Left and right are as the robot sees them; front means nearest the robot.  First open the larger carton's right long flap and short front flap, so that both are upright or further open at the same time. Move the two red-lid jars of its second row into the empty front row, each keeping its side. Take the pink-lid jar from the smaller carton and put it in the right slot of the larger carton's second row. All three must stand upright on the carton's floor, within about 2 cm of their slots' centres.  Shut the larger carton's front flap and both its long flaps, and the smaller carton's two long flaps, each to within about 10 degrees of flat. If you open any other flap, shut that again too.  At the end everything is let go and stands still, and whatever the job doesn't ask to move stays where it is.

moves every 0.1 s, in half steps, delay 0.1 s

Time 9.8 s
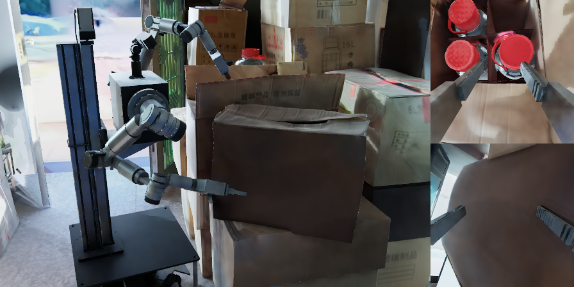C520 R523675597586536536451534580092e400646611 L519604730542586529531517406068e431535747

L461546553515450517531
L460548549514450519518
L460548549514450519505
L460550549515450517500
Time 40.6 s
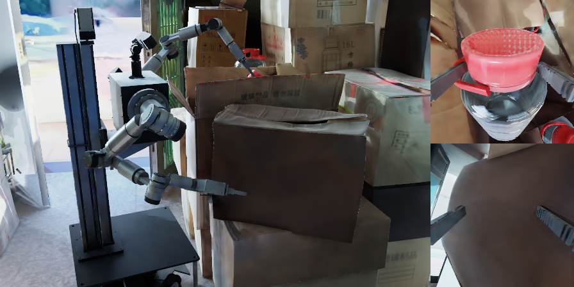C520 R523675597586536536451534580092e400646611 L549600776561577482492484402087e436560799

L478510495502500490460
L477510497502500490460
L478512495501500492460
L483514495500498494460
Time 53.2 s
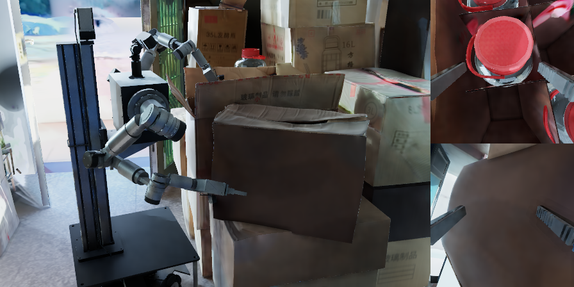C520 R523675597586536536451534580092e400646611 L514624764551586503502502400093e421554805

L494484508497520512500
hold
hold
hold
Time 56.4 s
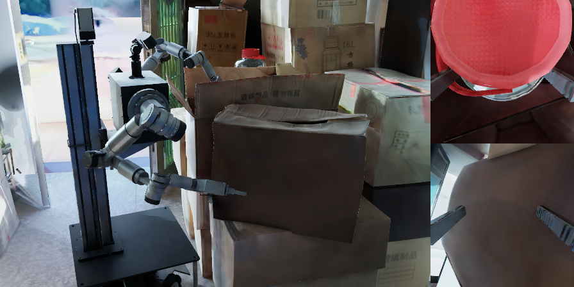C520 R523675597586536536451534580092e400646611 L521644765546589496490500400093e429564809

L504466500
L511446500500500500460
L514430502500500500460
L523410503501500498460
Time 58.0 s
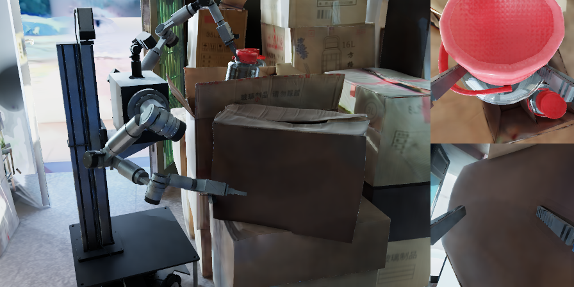C520 R523675597586536536451534580092e400646611 L530574765546589496490501400087e436544778

L475478492
L455488488500496500490
L438494487
L429494488499496497490
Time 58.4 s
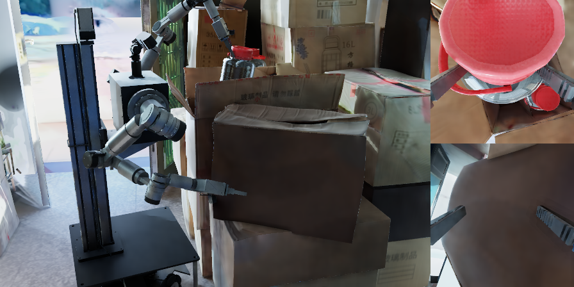C520 R523675597586536536451534580092e400646611 L519572762546589498493501400087e428540781

L426492486
L424494486501496498490
L424494486
L426494485501496498490
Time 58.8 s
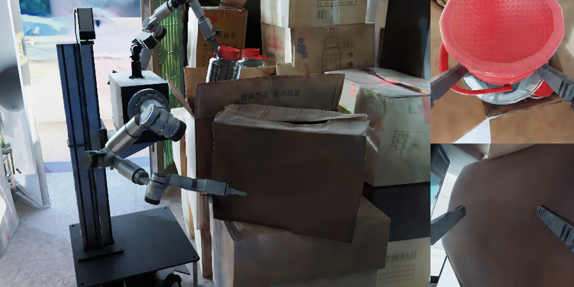C520 R523675597586536536451534580092e400646611 L502572759546589500496501400087e415538789

L426494485
L438498487498496499490
L450502490e458494508
L471514492e471498507
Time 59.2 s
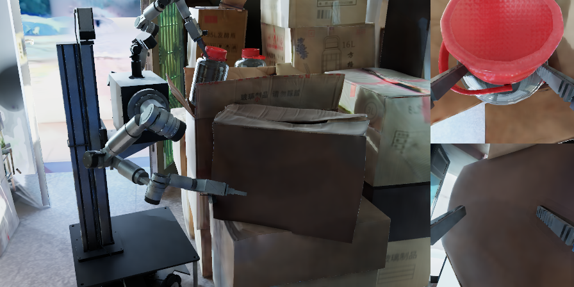C520 R523675597586536536451534580092e400646611 L489573757546589500499501400086e407537793

L488522497
L498536499502500501490
L500548500
L502558501
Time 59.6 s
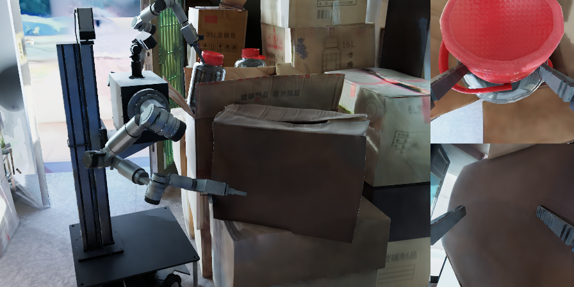C520 R523675597586536536451534580092e400646611 L489579756547588501498502400084e404538797

L498572499499500502460
L499578502499500502460
L495586502499500502460
L490588502
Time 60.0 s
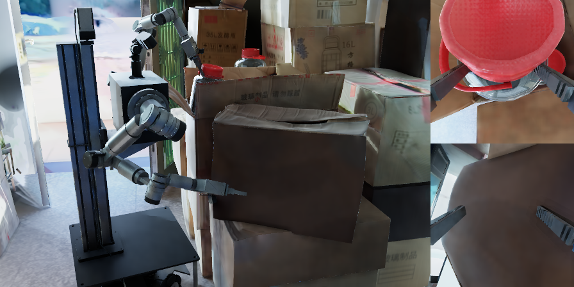C520 R523675597586536536451534580092e400646611 L487598756544590501498502400083e404543802

L488588502
L486588498
L486586498
L487586499
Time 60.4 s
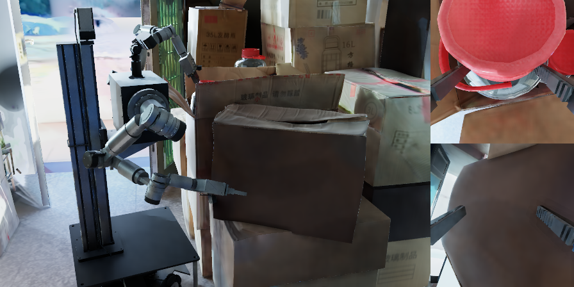C520 R523675597586536536451534580092e400646611 L483618756544590501498501400082e404549808

L487586499
L490576498
L493566497
L496554498
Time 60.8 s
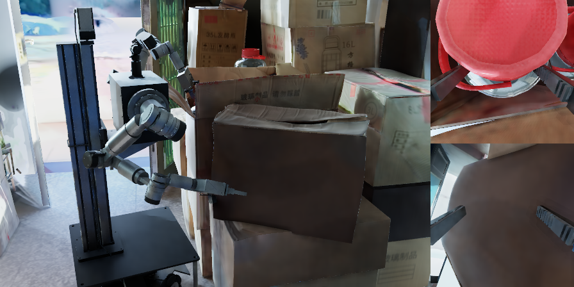C520 R523675597586536536451534580092e400646611 L481637756544590500498501400082e407554812

L496546498
L499532497
L501522498
L502510501
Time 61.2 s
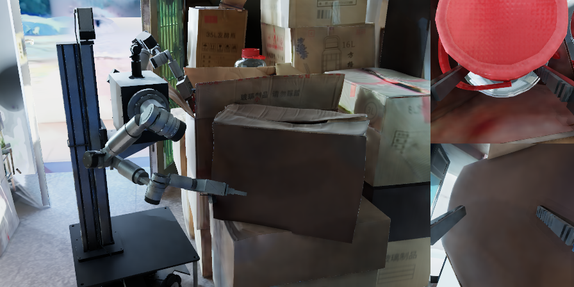C520 R523675597586536536451534580092e400646611 L481641756546589500498501400082e409557813

hold
hold
hold
L499500497499500502514
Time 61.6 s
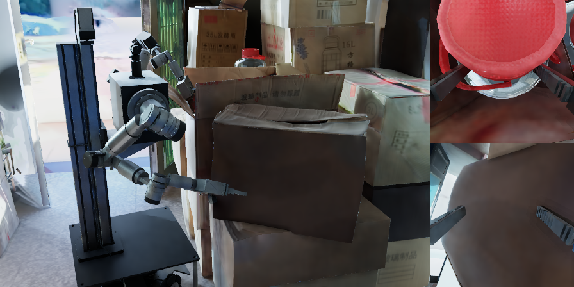C520 R523675597586536536451534580092e400646611 L482641756546589500498501400082e409557814

L499500497499500502512
L498502499500500500509
hold
hold
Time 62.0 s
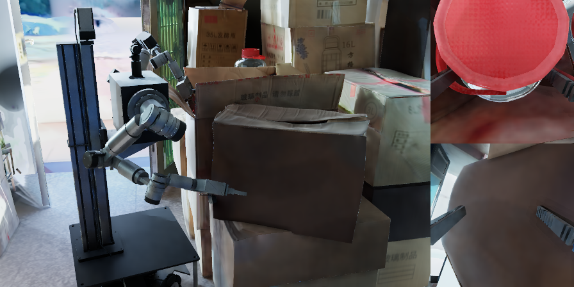C520 R523675597586536536451534580092e400646611 L481642756545589500498502400093e409557813

hold
L491486501498500504500
L483472499500500506500
L489448500500500506500
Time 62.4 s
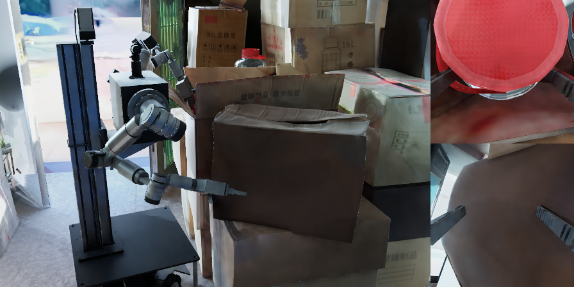C520 R523675597586536536451534580092e400646611 L478638756541591500499500400094e407555812

L500428500500500506500
L501414503
L498408504500500504500
L496400509
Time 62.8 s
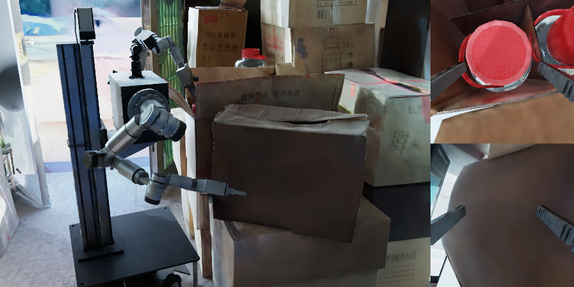C520 R523675597586536536451534580092e400646611 L479619756539592499498500400094e402549809

L490398513
L487396516
L485400515
L469410524498494504460
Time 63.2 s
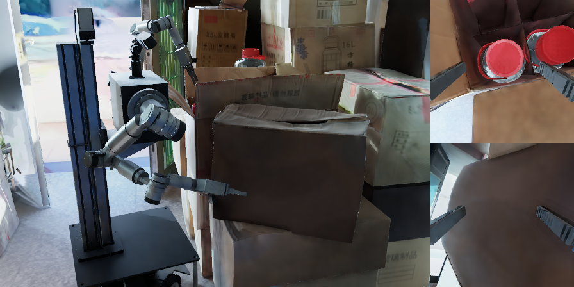C520 R523675597586536536451534580092e400646611 L477599759539592499498500400094e398545806

L448420531499492508460
L432432539500490511460
L416442545501486513460
L413442548501486513460
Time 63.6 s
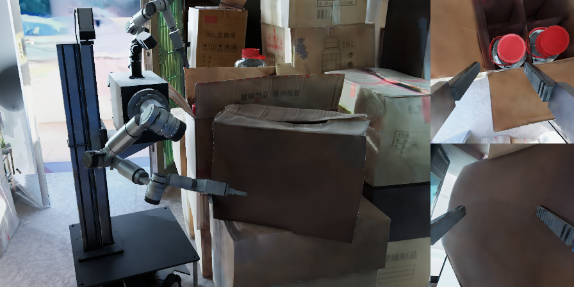C520 R523675597586536536451534580092e400646611 L463584767531595502507500400043e392542804

L413444548499486513460
L450468527500492506470
L487492505502498501483
hold
